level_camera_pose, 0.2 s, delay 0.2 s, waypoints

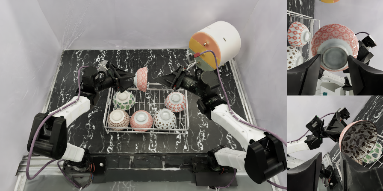R 55 641 477, -85 -8 52, 28 76 58, 35. L -66 715 530, 84 14 53, 9 -99 12, 50. Camera 960, -1 85 52, 100 2 0
R514660369415492552528576558035 L483679382584514553509401512050

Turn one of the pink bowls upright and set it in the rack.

R510657370415490551527575561034 L482671381584503553501400503036
